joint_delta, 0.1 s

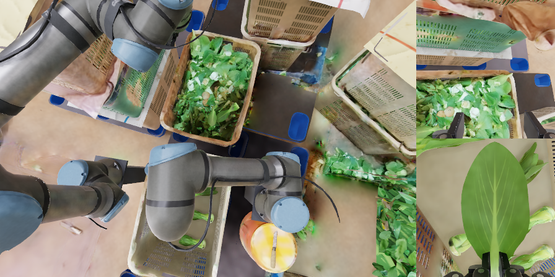R joints 9 -146 -113 -17 110 119, -34 110 420, -31 -18 -93, -31 -91 28, 12. L joints -120 -98 -85 -71 117 -109, 522 71 1025, 45 29 -84, 89 -19 41, 65. Camera 99 -133 1533, 17 8 -98, 16 -99 -6

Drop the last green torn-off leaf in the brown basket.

R421625504412555427488 L500500500500500500501
